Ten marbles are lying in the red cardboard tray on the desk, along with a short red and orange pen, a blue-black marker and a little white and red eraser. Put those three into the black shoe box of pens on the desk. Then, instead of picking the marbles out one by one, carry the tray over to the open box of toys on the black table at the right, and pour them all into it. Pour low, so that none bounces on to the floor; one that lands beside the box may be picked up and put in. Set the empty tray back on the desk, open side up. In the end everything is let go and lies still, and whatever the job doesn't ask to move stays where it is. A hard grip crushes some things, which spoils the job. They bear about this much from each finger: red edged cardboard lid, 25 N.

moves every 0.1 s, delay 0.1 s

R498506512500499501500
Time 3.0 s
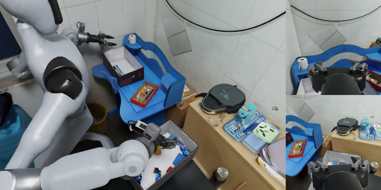C547 R529672359547560565580503440090e408639289 L455672541591530528529500404090e316678470

R495511525499498501500
R490519545499496502494e513484492
R487523556499494503494e522478489
R482530562497493505491
R483529563498493504494
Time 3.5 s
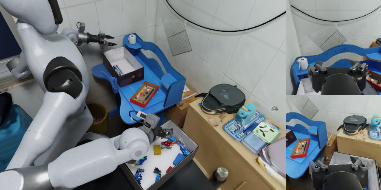C547 R526680376543562566582504443085e414635287 L455672541591530528529500404090e316678470

R483527565498493504492e551485491
R483528563498494504495e562478492
R481530563498493504492
R481530562498493504495
R483528562498493504492
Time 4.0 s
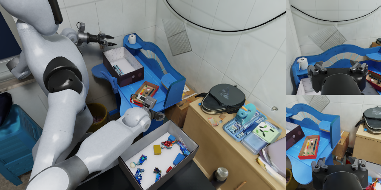C547 R519696410532567567587507451074e449627288 L455672541591530528529500404090e316678470

R483528561497493504495e600467531
R486530559496493503492e604462548
R485532559496493503494
R487532558495493503490
R488531558495492503493
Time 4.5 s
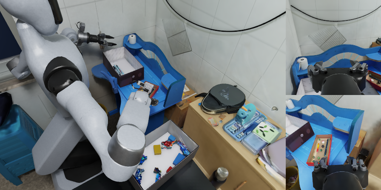C547 R512710441520572566591510461063e494615311 L455672541591530528529500404090e316678470

R492528560494491502489
R494528560493491501492
R498526561491489499485
R500526561489487499489
R507519554487486497482
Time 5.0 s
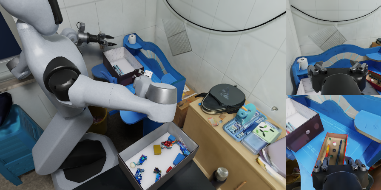C547 R508722468508581559597508476048e517612348 L455672541591530528529500404090e316678470

R512514544485485495487
R513508532488488496486
R513503525492492496492e495481551
R509502511496497498500e495484530
R505500504
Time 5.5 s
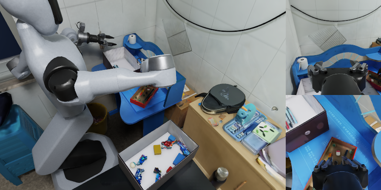C547 R510728486501591542600501495028e519608380 L455672541591530528529500404090e316678470

R504502498
hold
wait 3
R501511502500504500500
R501521504500509500500
R498531509499506500500e498518522
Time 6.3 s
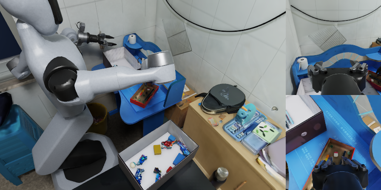C547 R512732487505591542599500489028e519609384 L455672541591530528529500404090e316678470

R499533514e497519527
R502527511
R503520506
R501509504500501500495
R500503501500501500495
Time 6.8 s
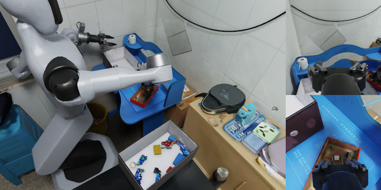C547 R512743491505591541599500488027e518616391 L455672541591530528529500404090e316678470

R499502499500500500493
R500502499500500500493
R499502499500500500493
R500502499500500500493
R500501499499500500493
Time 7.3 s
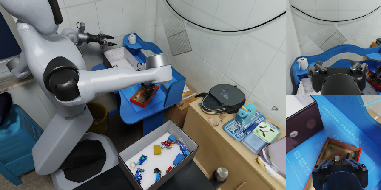C547 R512743492505591542599500487016e518616392 L455672541591530528529500404090e316678470

R500501499499500500493
R500501499500500500495
R500501499500500500495
R500492499500500500506
R499482499
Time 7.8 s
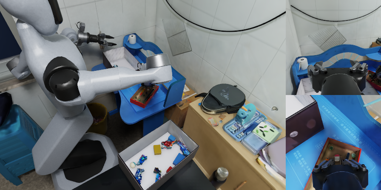C547 R512743491505591541599500487016e518614391 L455672541591530528529500404090e316678470

R497464501500501501500
R494450504501502502500
R481448511504507507500
R468454514505512512500
R460461515506513514500e499485493
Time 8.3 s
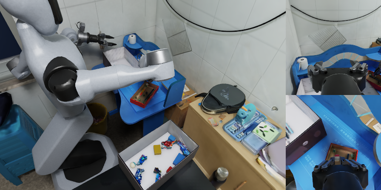C547 R505724492501591542596511476016e518607386 L455672541591530528529500404090e316678470

R462463517506514514500e498486495
R468469513505512512500
R473473512505509510500
R485484508503505506500
R494491505
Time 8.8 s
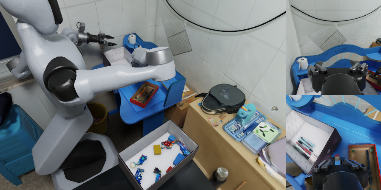C547 R491712497492587549586531460016e518604383 L455672541591530528529500404090e316678470

R500496503
R500496503
R500496503
R500496503
R500496502
R500497502
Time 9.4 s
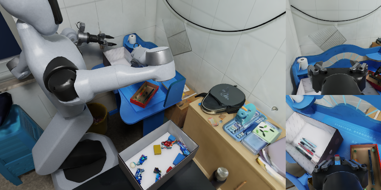C547 R491712497492587549586531459016e518604383 L455672541591530528529500404090e316678470

hold
hold
hold
R490497512500504503500
R480494524499508507500
R468491537499512510500
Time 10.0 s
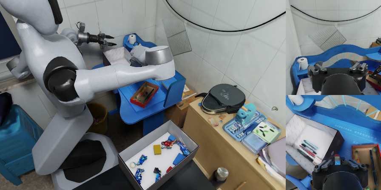C547 R488710501491587549583534456016e518605386 L455672541591530528529500404090e316678470

R466490543499515512500e497531531
R462492546499515513500e496542532
R461495547500516515500
R462512543501512513500
R466530536502509510500e486555527
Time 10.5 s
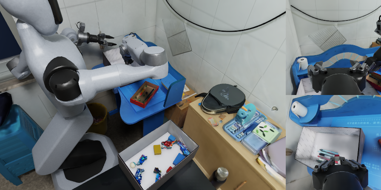C547 R468707524484584552558551436016e514621402 L455672541591530528529500404090e316678470

R474548522502505507500e487564516
R477556514502502505500
R483555509502501503500
R484552507501501503500
R490538504
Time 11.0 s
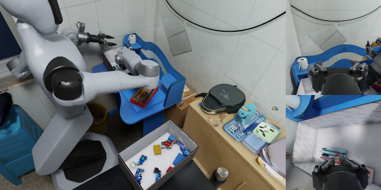C547 R457731533480580557550558436016e508641410 L455672541591530528529500404090e316678470

R494527502500500501500
R498513502501500500514
R499508499500500500512
R499502499500500500509
R499502499
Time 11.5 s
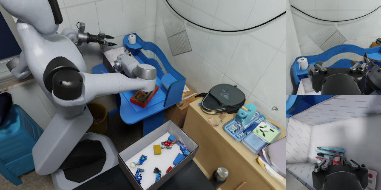C547 R456737534480580557549559436026e505647412 L455672541591530528529500404090e316678470

R499502499
R498502499
R499502499
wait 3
R503489498
R506478496499500499500
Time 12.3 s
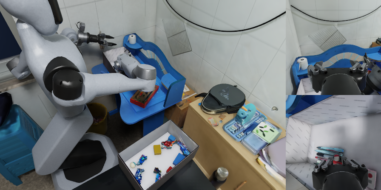C547 R456737533480580557550558436026e506644411 L455672541591530528529500404090e316678470

R513459494498500498500
R516446493498500498500
R520439489498499497500
R520440486497498496500e513476482
R525453473497495493500e515483472
